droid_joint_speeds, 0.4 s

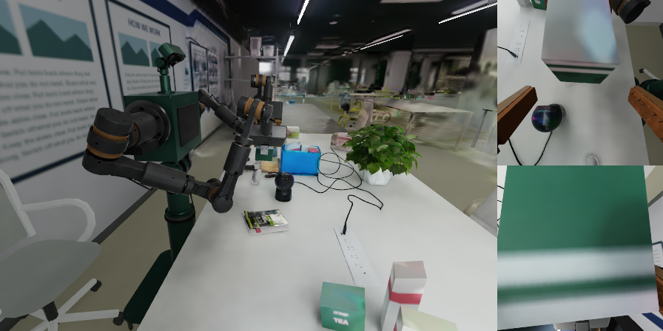R joints 151 -113 77 95 57 -114 -17, 403 -46 311, -4 82 -57, -100 -2 5, 68. L joints -142 -102 123 -114 -61 116 3, 401 76 338, -2 -65 -76, -100 0 3, 72. Camera 429 -985 567, -9 94 -34, 100 10 0

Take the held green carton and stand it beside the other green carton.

[-0.02, 0.02, 0.01, -0.01, -0.02, 0.03, 0.01, 0.15, 0.00, 0.01, -0.02, -0.01, -0.01, -0.01, 0.03, 0.00]
